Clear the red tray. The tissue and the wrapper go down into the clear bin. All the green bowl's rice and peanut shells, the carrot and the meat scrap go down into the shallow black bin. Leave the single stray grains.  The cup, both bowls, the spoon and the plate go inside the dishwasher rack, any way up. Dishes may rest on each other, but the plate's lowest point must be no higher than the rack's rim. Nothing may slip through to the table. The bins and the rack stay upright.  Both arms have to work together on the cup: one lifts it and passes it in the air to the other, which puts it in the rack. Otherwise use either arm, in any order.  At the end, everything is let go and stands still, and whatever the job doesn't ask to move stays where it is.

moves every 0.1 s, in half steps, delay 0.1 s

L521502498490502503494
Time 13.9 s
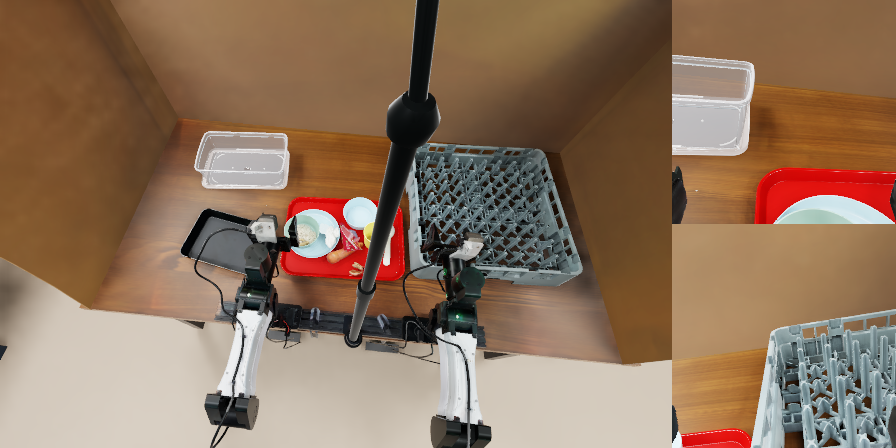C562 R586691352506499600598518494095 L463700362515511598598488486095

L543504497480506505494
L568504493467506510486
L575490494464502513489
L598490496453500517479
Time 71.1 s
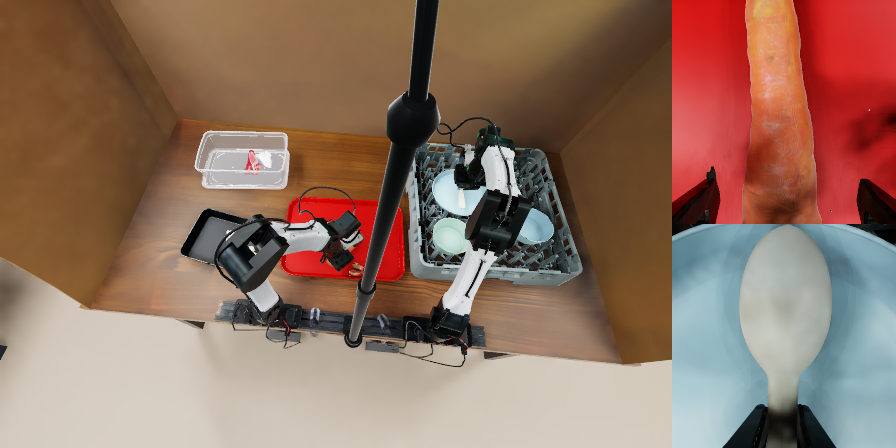C562 R612717402503599516599499487017 L508741348517598512561499421065

R496514493497500499515 L498514501
R497512495 L501512502
R500504496 L501510502
L501510502
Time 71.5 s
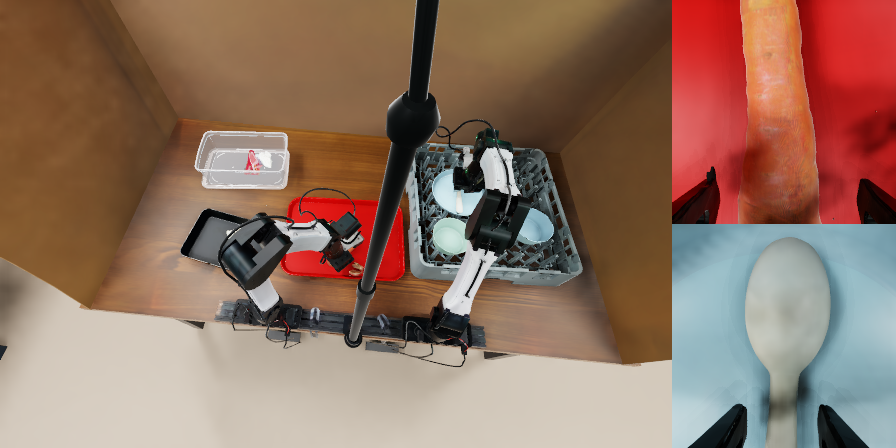C562 R612720401503599515599499487034 L508742348516598512561499421065

R500494500 L501508502
R500494500 L501504502
R500496500
R502496499
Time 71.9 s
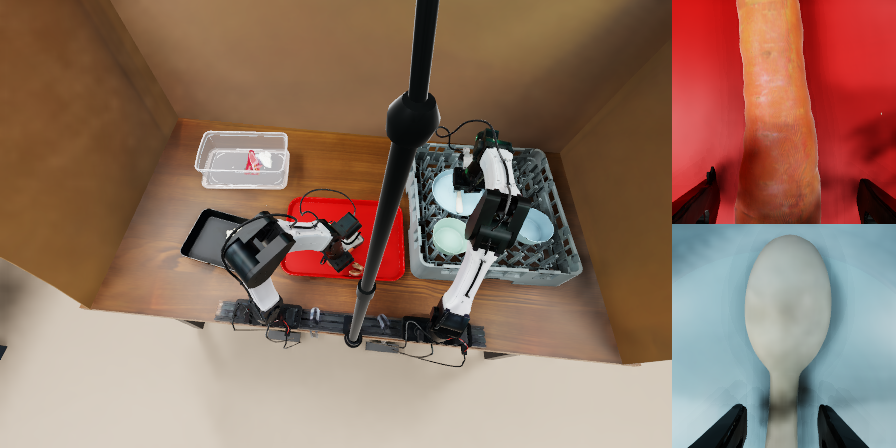C562 R612720401503599515599499487034 L508743348516598511562499421065

R502494499
R501492502
R501492502
R501492502
R501494502
R501492502
R503494501
R503494501
R501494502
R501494502
R501494502
R501494502
R501494502
R501494502
R501494502
R501494502
R501496502
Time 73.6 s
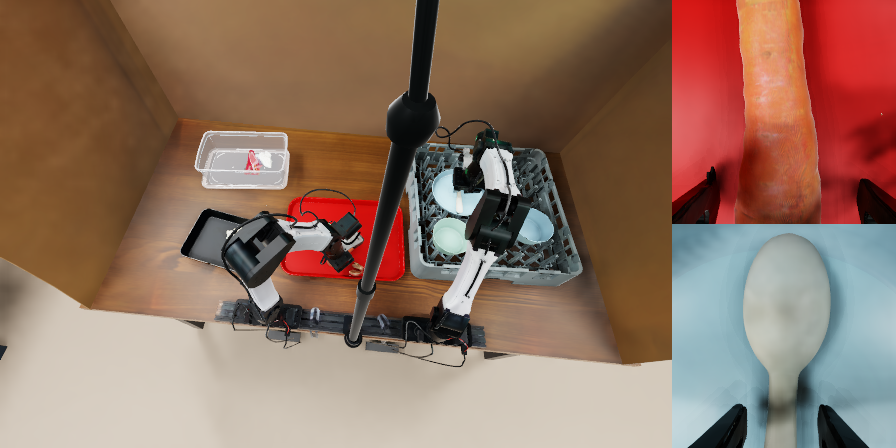C562 R612720401503599515599499487034 L508743348516598511562499421065

hold
hold
hold
R500478504504500500500 L501500502500500500460
R502460508510500497500 L501500502500500500460
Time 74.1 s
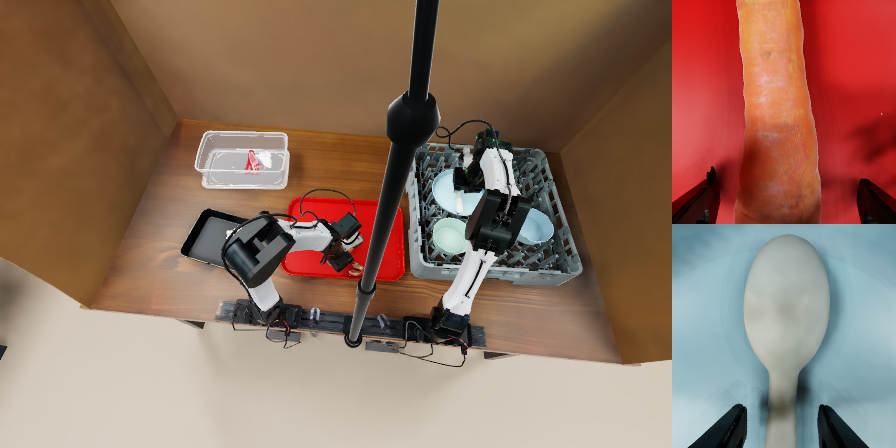C562 R612720401503599515599499487034 L508743348516598511562499421054

R502424508513500498500 L501498502500500500460
R502400508513500498500 L503498501500500500466
R495406494521502497510 L503498501500500500466
R489426478528504493510 L501498502500500500466
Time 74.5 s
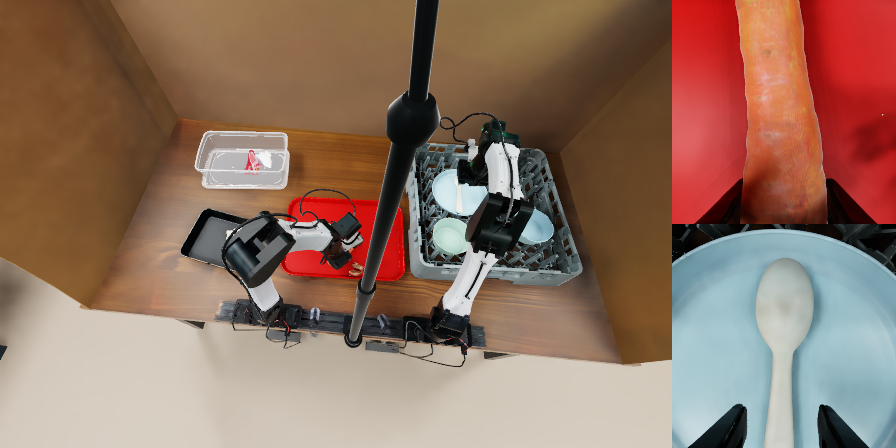C562 R612708402505598521599498487036 L508744348515598511562499421035

R479458448534506492520 L504478504504500496490
R473486427535508494516 L507456505507500492490
R470506412535510494523 L506418508510500488490
R467512411536510496516 L511386513512500488490
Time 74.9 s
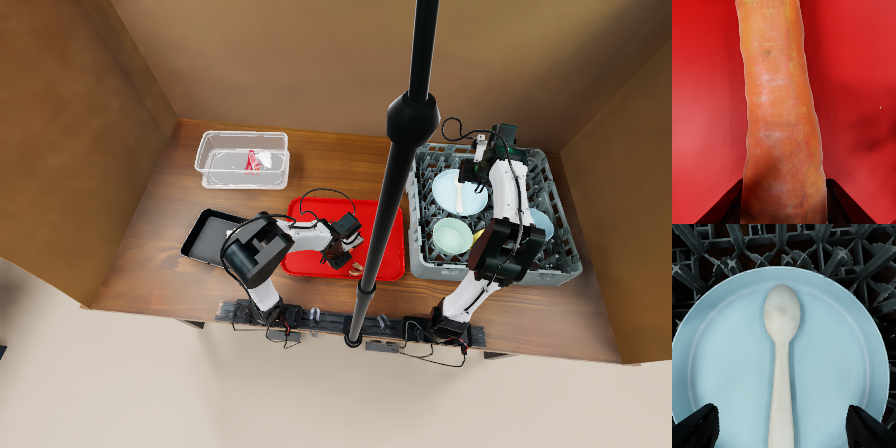C562 R610695396513587547598495482062 L507741347515598511562499421035

R467514411538510495524 L487396520512492488490
R464516413538510495517 L462422523508484489490
R465518415537510493512 L403456525504470496490
R466518417537510493505 L369472529503462496490
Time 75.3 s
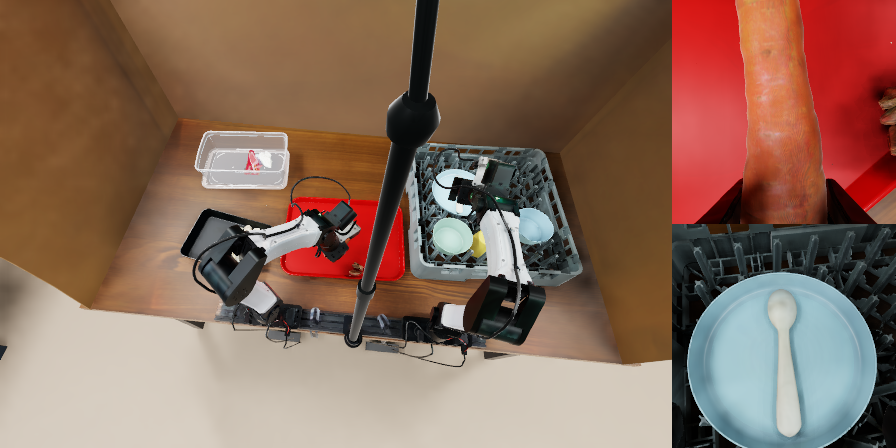C562 R606690382521568571597496476091 L503727350518597515567499426035

R471520418537512493500 L342482527501456497490
R472520420537512493500 L334494515496458500490
R478524433530512497500 L337498509496462500490
R484528445523512497500 L340500505496464500490
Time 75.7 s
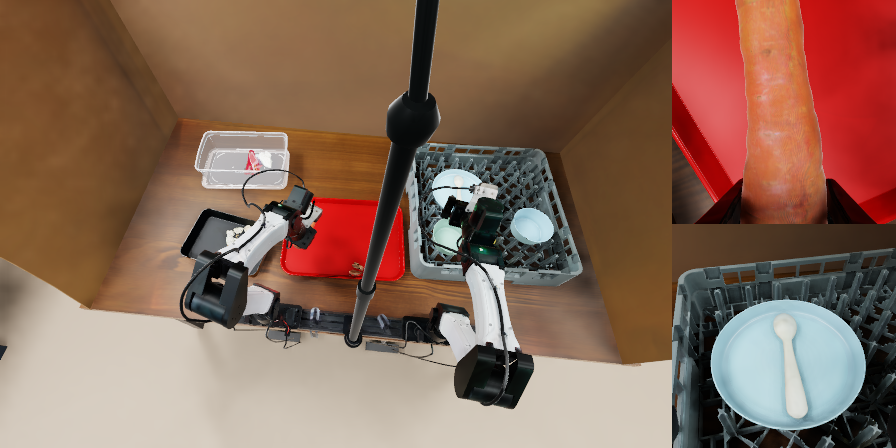C562 R600686368527542586596498471094 L475723357512597521587500451035

R494534470508510498500 L343502502496466497490
R500540487496506500500 L344504501496468497490
R504538498491504500500 L348504504496468497490
R501542502489502501500 L346500509499468498490
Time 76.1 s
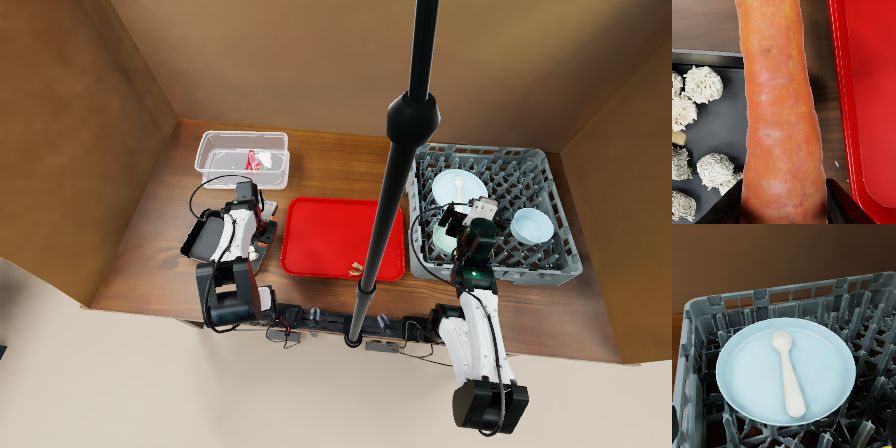C562 R599684362531531590594500467094 L446724358504598520598500480035

R501542502487500502500 L345496512502468499490
R499542503487500502500 L342496513502466499490
R499534503490500503500 L353508514504468500490
R498524501494500501500 L364518514504470500490
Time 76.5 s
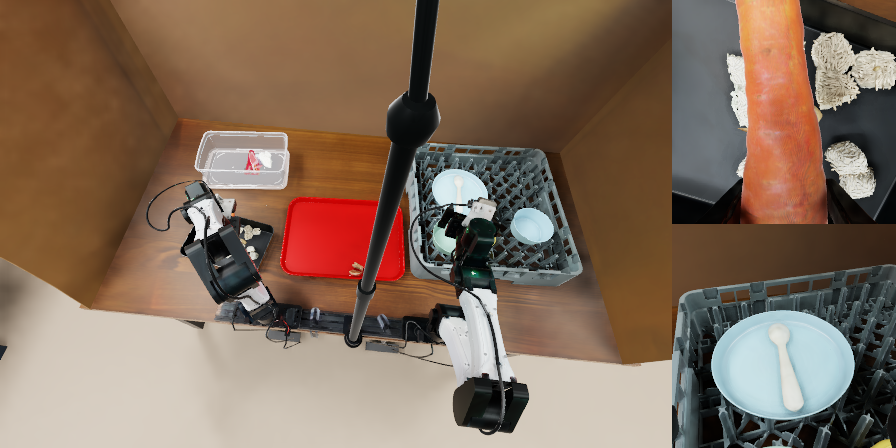C562 R599687362532533589594499466094 L418725359499598518600500506035

R498510501 L408550508502480499490
L440576505504488498490
L479578499
L503576487497500495490
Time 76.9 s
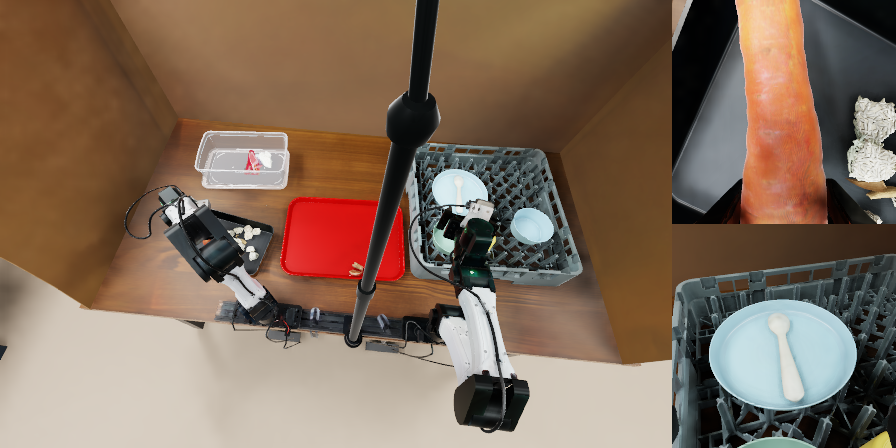C562 R599689363532535588594499466094 L400733362494598520598502520035

L518552482496502493490
L517528485496502493490
L513512487499502494526
L513510489500502496526
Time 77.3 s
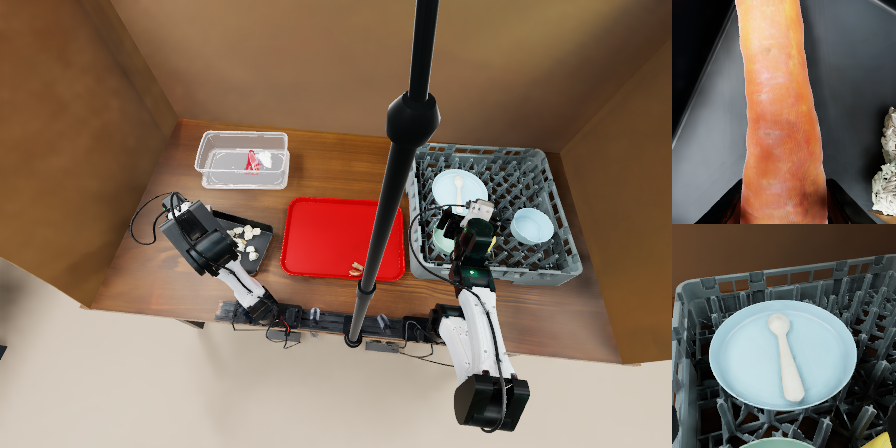C562 R599689363532535588594499466094 L400740362495598519598501520036

L513510489500502496523
L513510489
L510486493502502499500
L504462498505502502500
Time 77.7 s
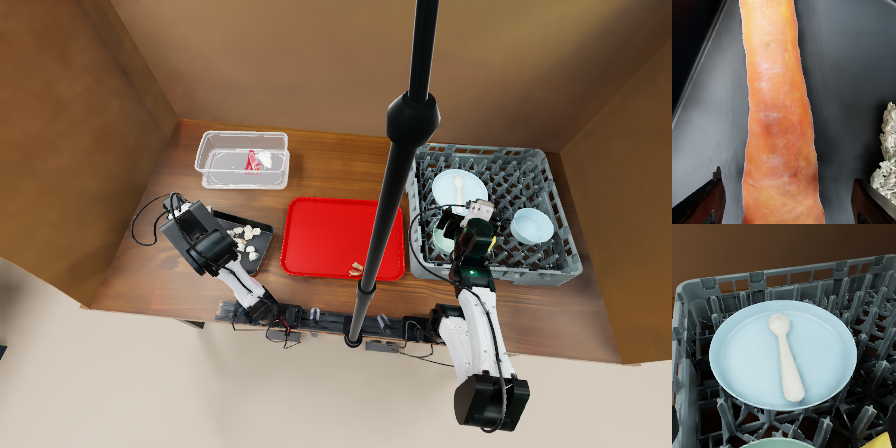C562 R599689363532535588594499466094 L401741361496598519598500520060

L499418503507502505500
L494382510511502508500
L510384515514502511500
L536404514514504511500
